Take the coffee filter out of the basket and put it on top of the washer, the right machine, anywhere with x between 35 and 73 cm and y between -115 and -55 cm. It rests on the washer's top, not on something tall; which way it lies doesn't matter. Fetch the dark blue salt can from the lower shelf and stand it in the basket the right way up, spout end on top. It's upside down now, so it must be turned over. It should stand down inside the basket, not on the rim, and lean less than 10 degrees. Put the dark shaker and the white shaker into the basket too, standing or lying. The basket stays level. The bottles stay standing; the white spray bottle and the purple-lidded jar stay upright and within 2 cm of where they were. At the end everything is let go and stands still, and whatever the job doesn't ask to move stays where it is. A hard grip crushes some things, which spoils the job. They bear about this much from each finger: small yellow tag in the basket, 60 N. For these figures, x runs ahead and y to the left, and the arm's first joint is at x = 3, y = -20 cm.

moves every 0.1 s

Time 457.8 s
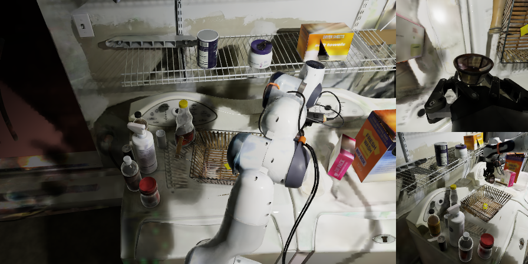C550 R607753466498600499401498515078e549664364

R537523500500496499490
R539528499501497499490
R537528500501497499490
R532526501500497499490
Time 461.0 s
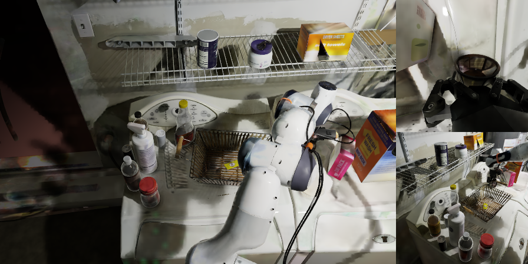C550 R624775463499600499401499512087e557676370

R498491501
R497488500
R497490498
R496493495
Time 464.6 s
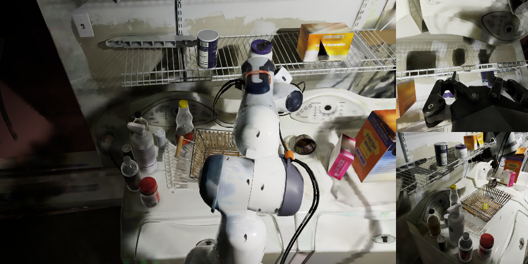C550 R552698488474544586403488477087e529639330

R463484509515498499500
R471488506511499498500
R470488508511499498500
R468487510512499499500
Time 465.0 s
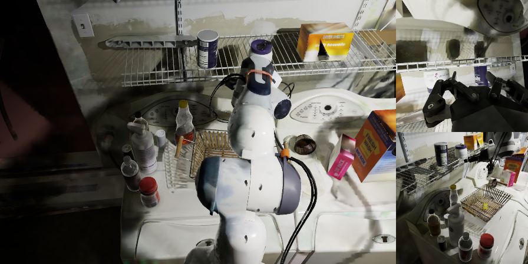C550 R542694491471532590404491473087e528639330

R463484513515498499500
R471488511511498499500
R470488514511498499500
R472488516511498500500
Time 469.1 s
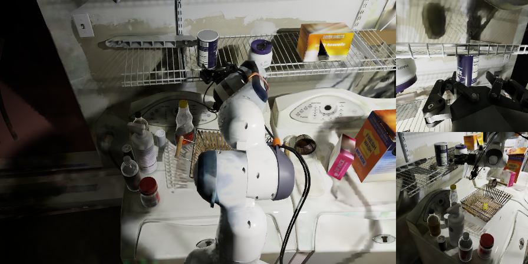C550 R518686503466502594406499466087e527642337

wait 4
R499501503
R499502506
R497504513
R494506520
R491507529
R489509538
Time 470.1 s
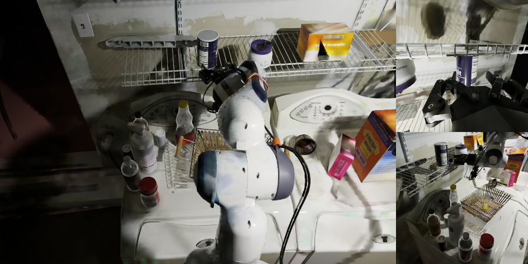C550 R517686503465501594406498465087e527642338

R488509544
R488510547
R491509540
R492508537
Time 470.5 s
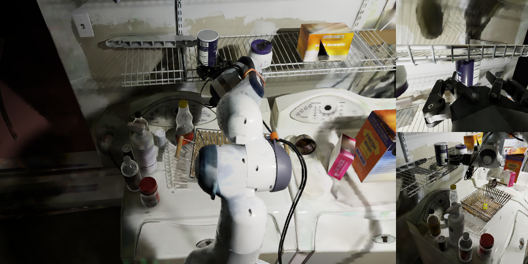C550 R515686510465501594406498465087e527645344

R493507534
R493506532
R493505528
R493506527
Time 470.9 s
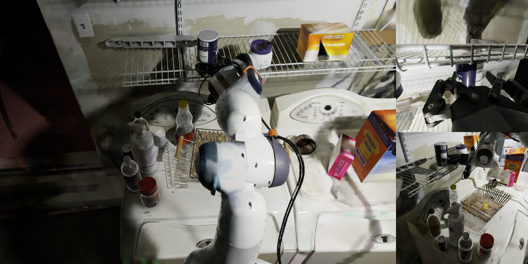C550 R513686515465501594406498465087e527647348

R494507526
R494507526
R494508525
R494508524
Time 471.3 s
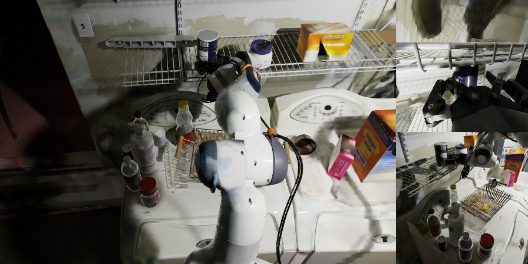C550 R513686517465501594406498465087e527648351

R494508523
R494508521
R495508519
R495508517
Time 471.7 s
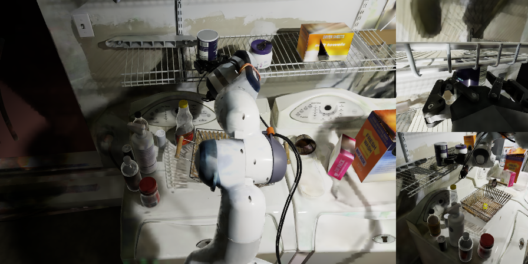C550 R512686519466501594406497466087e527650352

R496508516
R496508515
R496506514
R497503512
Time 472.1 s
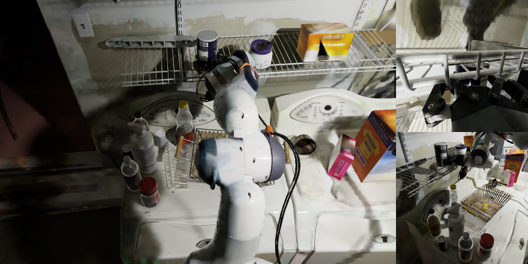C550 R511689521466502594406497466088e527651355

R499499508
R501497504
R502495500
R502496497
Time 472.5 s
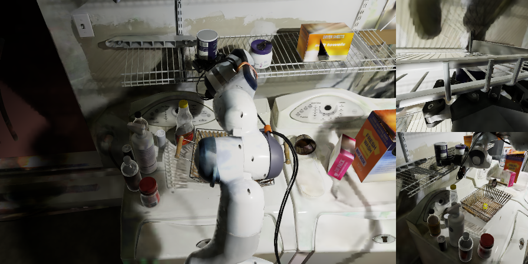C550 R511689524466502594406499466088e527653357

R501497496
R501498496
R501498496
R501498496
R501498496
R501498496
R501498496
R501499496
R500499496
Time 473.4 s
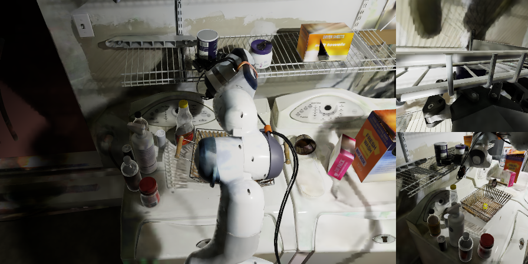C550 R511688524466501594406500466088e527653357

R500500496
R499501497
R499502497
R498503498
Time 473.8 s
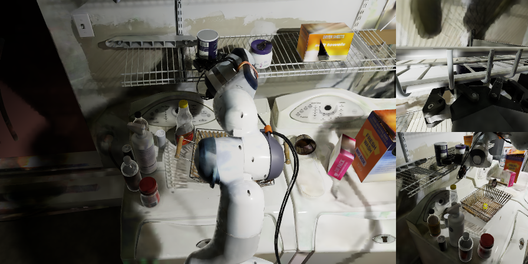C550 R512688523466502594406499466088e527652356

R498503499
R498502500
hold
R498499501
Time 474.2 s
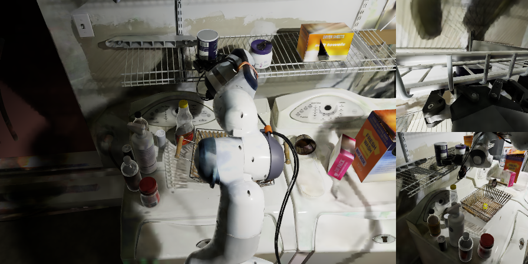C550 R512688523466502594406499466088e527652356

R498499501
R498499501501499500460
R499499501501499500460
R499499501501499500460
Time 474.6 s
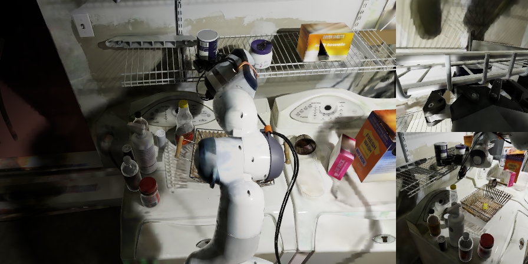C550 R511688523466502594406499466085e527652356

R500499501501500500460
R500499501501500500460
R500499501501500500460
hold
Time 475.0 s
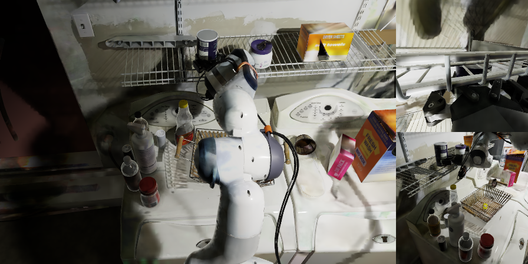C550 R511688523465502594406499465085e527652356

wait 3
R501497500
R502494500
R504487493500500502490
R506480487499500504490
R510470475498500508490
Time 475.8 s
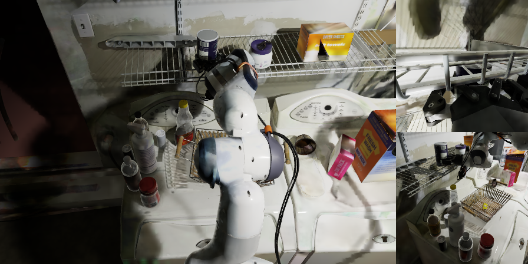C550 R511688522465502594406497465085e527651355

R514461464496500512490
R516459454494500515490
R516461447492500517490
R511470455493500513490
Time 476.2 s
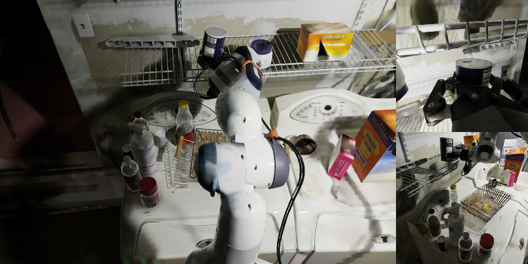C550 R516680515466502594407484466085e527646347

R507480456490500512490
R504488458487499513490
R503495459482500512490
R503498459479500511490
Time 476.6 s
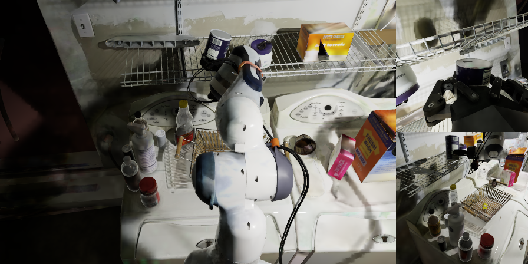C550 R517679502463512592411466469085e526641335

R502498459477501510490
R501497459477502509490
R501498459476502508490
R501498460477502508490
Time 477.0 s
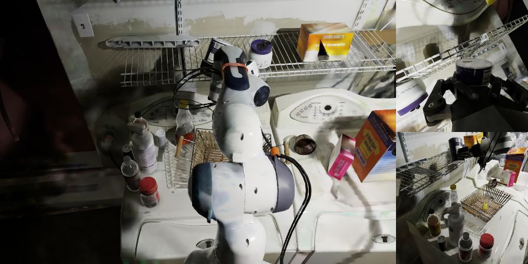C550 R516682492460532586415451479085e524639327

R502499461477502508490
R502499461477502508490
R504501463477502508490
R504502465477502508490
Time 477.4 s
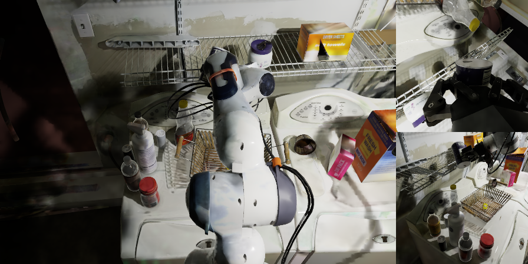C550 R515687481456551574420441493085e523637320

R504503468477502508490
R504504470478502508490
R504505473478503508490
R504505474478503507490
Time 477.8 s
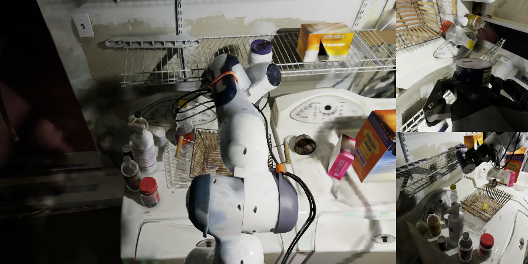C550 R514695471450564558426434510085e523637318

R503504476478502507490
R503502478478502507490
R503500481479502507490
R503500484479502507490
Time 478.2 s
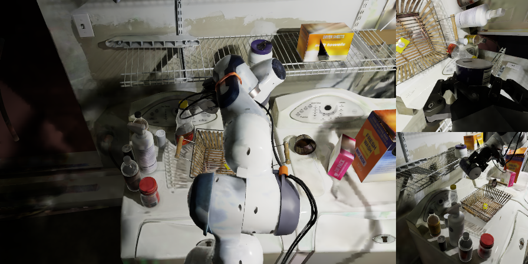C550 R513701460444573539431433527085e524637318

R503502488478502507490
R503504491478502507490
R504506494478501507490
R504508496478501507490
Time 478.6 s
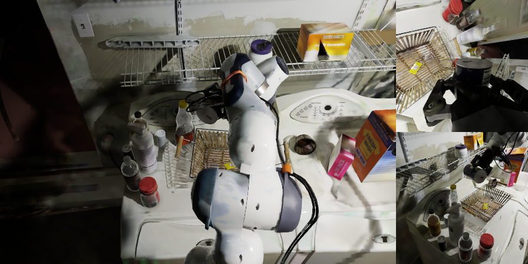C550 R512707450438576520436437544085e526637321

R504509496477501507490
R504510497477501507490
R504511497477501507490
R505512497477501507490
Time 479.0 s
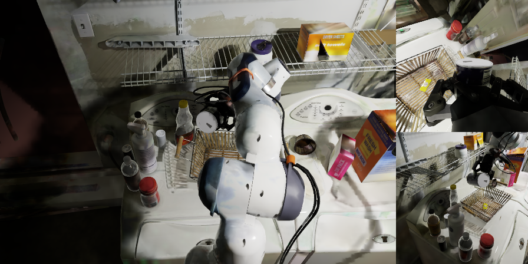C550 R511712443433574502440444558085e529639327

R505513497477500507490
R506514497477500506490
R506514498477500506490
R506515498477500506490
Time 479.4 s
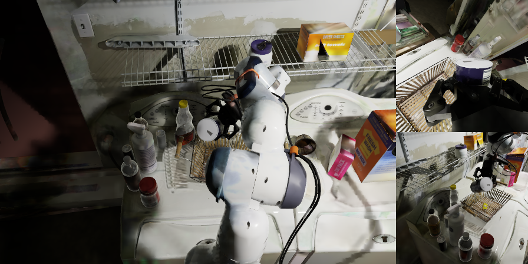C550 R511720435426565481444458572085e533642337

R505516497477500507490
R505517497477500507490
R505517496476500507490
R505518496476500507490
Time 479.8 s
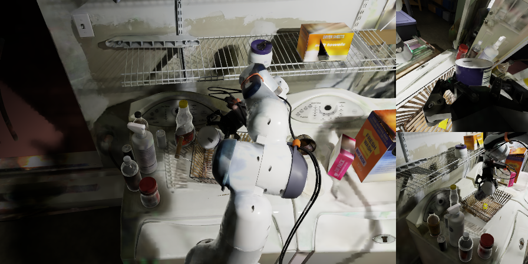C550 R511727428422552465447473580085e537647346

R505518496476500507490
R505518495476500508490
R504520497478500507490
R504523498479500507490
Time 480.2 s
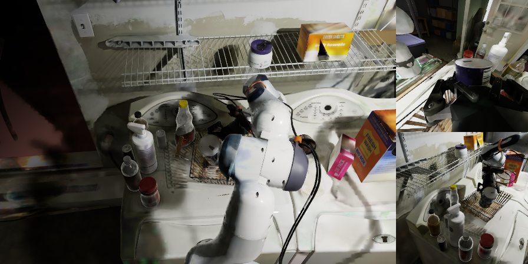C550 R511733422419537454447489584085e541653354

R503527502483500506490
R503527505487501505490
R502521509492501504490
R503517511496501502490
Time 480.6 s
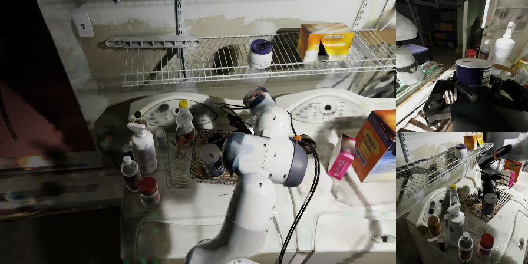C550 R511743419418525449447500585085e544660361

R503512513
R503509513
R503509513500501500490
R503508513
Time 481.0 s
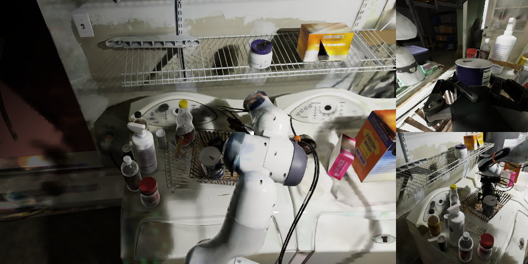C550 R511747418417523448447502585085e545662363

R503509514
R503510514
R503511514
R503509514
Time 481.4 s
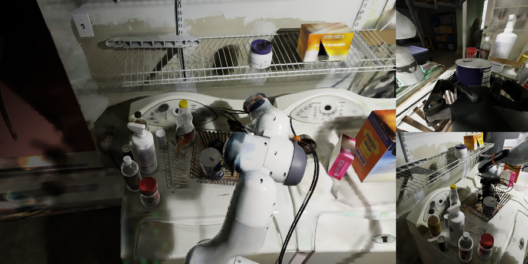C550 R511750418417522448448503585085e546663364

R503508514
R503507513
R503505513503500500490
R503504513503500500490
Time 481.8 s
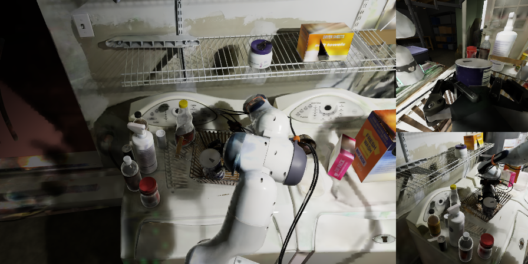C550 R511751419417522449448503585085e546664365

R503503513503500500490
R503502513503500500490
R503502513503500500490
R502502511503500500490
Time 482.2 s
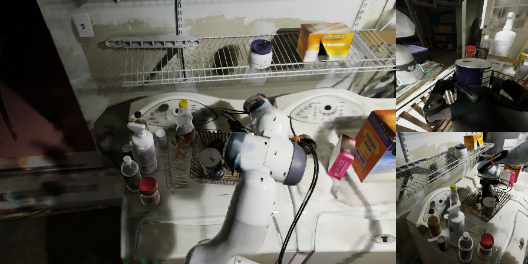C550 R512751420417523449448502585085e546665365

R501502508
R500501504
hold
hold
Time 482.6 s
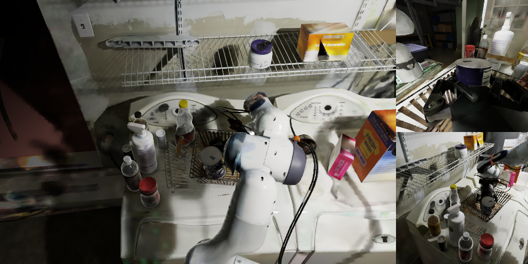C550 R512752422417523449448501585085e547666366

hold
hold
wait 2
R500500499500500500514
hold
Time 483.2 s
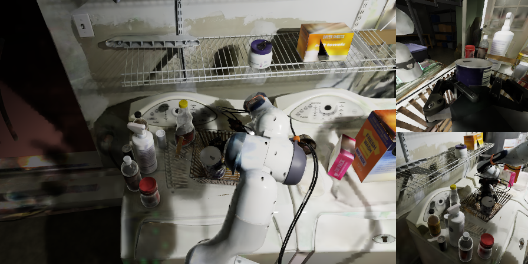C550 R512752422417523449448501585085e547666366

hold
hold
hold
R499501498
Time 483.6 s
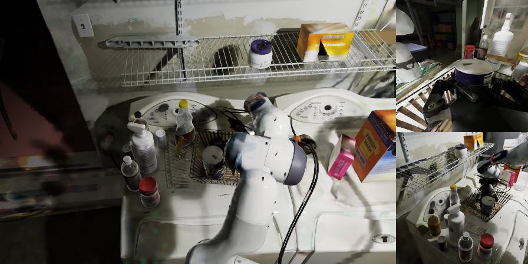C550 R512751422417523449448500585088e547666366

R499501498
R499501498
R499501498
R499501498
R499501498
R500500499
R501500500
R504498501
R507497503
R512495507
R517493510
R523490514
R527488517
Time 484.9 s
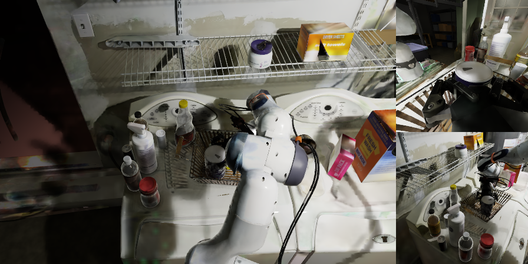C550 R515749424417524449448499585088e548666366

R531485520
R533483523
R533476524498501497500
R533470524499502494500
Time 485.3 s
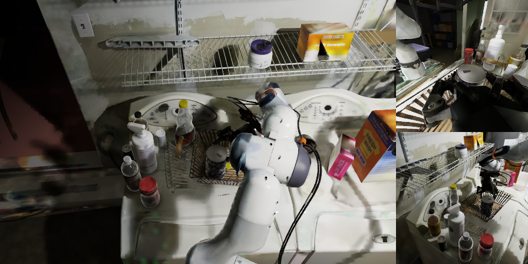C550 R523742428417524450448498585088e550668366

R525460521501503490500
R517451518502504486500
R500444512503506482500
R487438506505507479500
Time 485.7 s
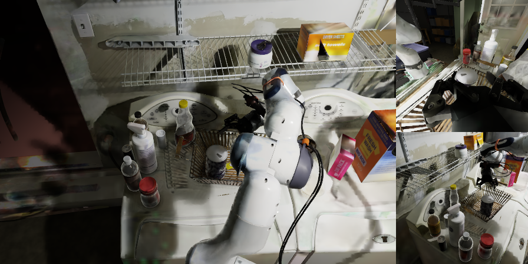C550 R527731433418532453450501587088e550666365

R469439502506509476500
R456445499507510475500
R450459496506509477500
R451471494505509479500
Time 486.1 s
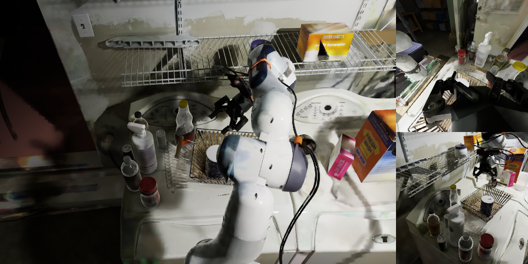C550 R515711435426555462457504590088e539651352

R457481495504509482500
R459490498504509484500
R459495500504509484500
R459497502504509484500
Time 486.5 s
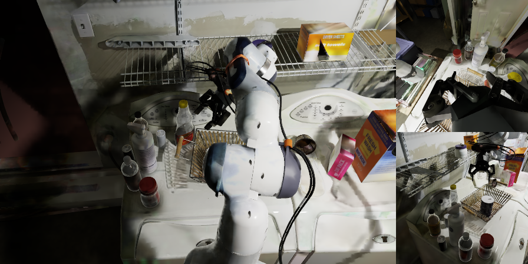C550 R502707436433568469463506593088e531644342

R457501503504509484500
R456503504505509484500
R457505505505509484500
R459509509505509484476
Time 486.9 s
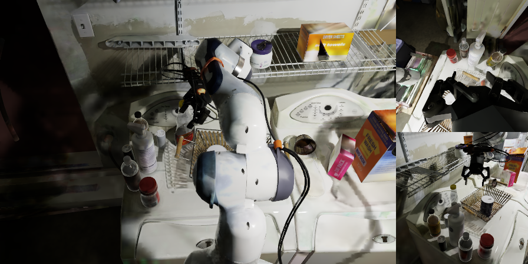C550 R487708438443579476469507595087e526642337

R461512513506509484476
R466513515505509485478
R471517520505509485495
R475521526505509485500
